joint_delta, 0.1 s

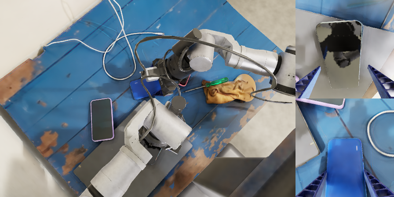R joints -34 -23 29 -81 -50 61 -125, 436 -33 12, 28 55 -79, 89 -45 0, 76. L joints -64 42 -72 -111 63 89 79, 272 104 61, -2 4 -100, -96 -29 1, 103. Camera 249 159 907, 17 -16 -97, -69 -72 0

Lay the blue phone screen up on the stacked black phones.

R485509501513504500503459 L480521542492558511511501
